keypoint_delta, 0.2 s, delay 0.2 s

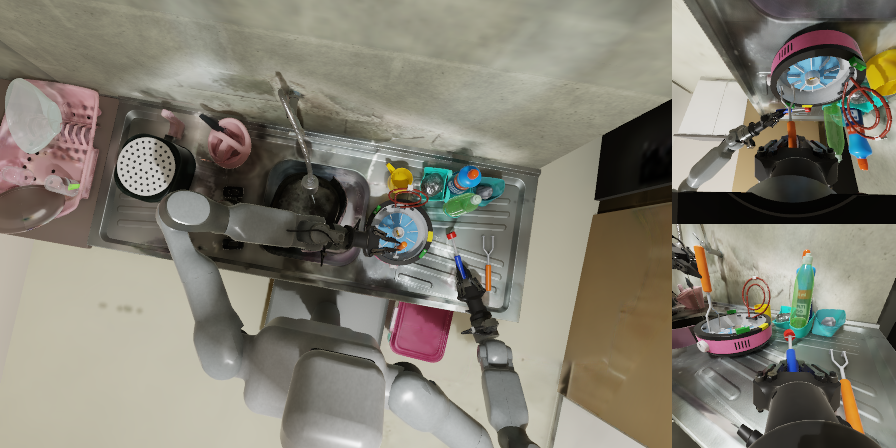R 418 1449 -21, -22 42 88, 97 -1 25, 20. L 188 1293 42, 89 45 -13, 14 1 99, 19. Camera 1490, 0 100 9, 100 0 0

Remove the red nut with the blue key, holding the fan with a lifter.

R501528502515499505477500495 L500500500498499481503500518
